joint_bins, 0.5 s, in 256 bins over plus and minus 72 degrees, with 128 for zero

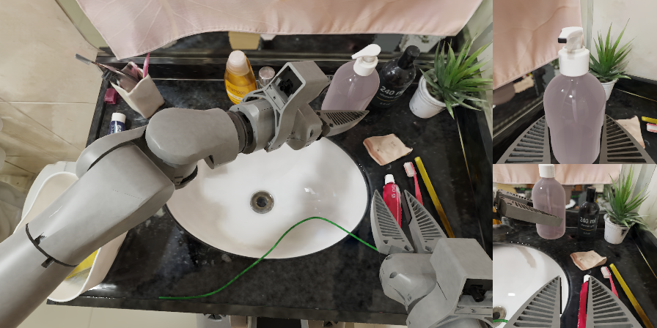R joints -125 4 -13 -147 -13 -49 -2, 445 -172 70, 84 -1 -54, 2 -100 5, 37. L joints 53 33 50 -93 -37 27 -16, 624 -102 91, 50 -74 -45, -83 -56 0, 74. Camera 332 44 550, 33 5 -94, 5 -100 -4

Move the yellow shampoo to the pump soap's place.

172 104 104 137 114 99 147 97 158 161 93 83 108 141 141 135
